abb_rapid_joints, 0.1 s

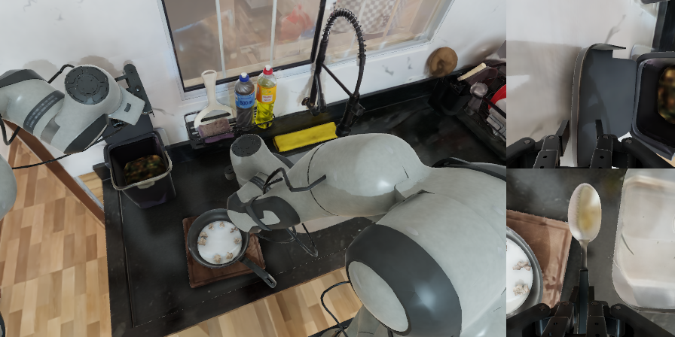R joints 44 0 -33 -146 -15 145 16, 447 -237 125, 4 -15 -99, 12 -98 15, 12. L joints -2 19 -17 -96 47 150 32, 776 105 383, 70 9 -71, -71 -9 -70, 33. Camera 43 -66 955, 55 -19 -81, -33 -94 0
T_ROB_R: MoveAbsJ [43.6,0.1,-32.5,-146.0,-14.7,145.4,15.8], vmax, fine, tool0;
T_ROB_R: g_MoveTo 12.5;
T_ROB_L: MoveAbsJ [-2.3,19.2,-16.5,-96.0,47.3,149.6,31.7], vmax, fine, tool0;
T_ROB_L: g_MoveTo 33.3;

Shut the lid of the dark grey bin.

T_ROB_R: MoveAbsJ [41.1,3.2,-33.5,-150.3,-3.2,154.4,7.1], vmax, fine, tool0;
T_ROB_R: g_MoveTo 0.0;
T_ROB_L: MoveAbsJ [-2.9,22.1,-15.8,-93.5,48.5,149.7,31.3], vmax, fine, tool0;
T_ROB_L: g_MoveTo 33.1;
